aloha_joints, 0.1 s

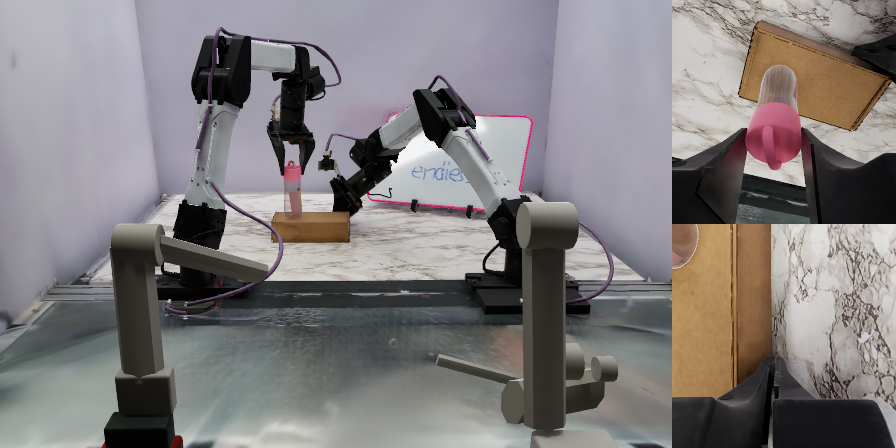R joints 29 143 112 -39 -52 -40, 393 48 20, -20 80 -57, 93 -2 -35, 0. L joints -28 109 104 -75 -12 -45, 338 145 171, 25 12 -96, 31 -95 -3, 42. Camera -1078 50 461, 96 -1 -29, -1 -100 0
[-0.496, 1.897, 1.820, -1.309, -0.213, -0.782, 0.49, 0.502, 2.490, 1.956, -0.680, -0.903, -0.695, 0.00]

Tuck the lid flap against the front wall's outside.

[-0.494, 1.909, 1.817, -1.312, -0.207, -0.785, 0.00, 0.522, 2.448, 1.937, -0.658, -0.863, -0.698, 0.00]
